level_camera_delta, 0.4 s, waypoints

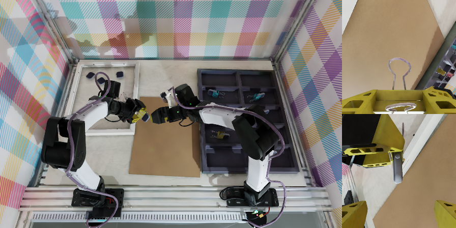R -67 846 478, -83 55 8, 51 70 51, 66. L -140 863 514, 62 74 27, 58 -66 48, 41. Camera 960, -1 86 51, 100 1 0

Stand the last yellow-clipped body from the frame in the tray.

R493482516508502504501 L507481506506501493488
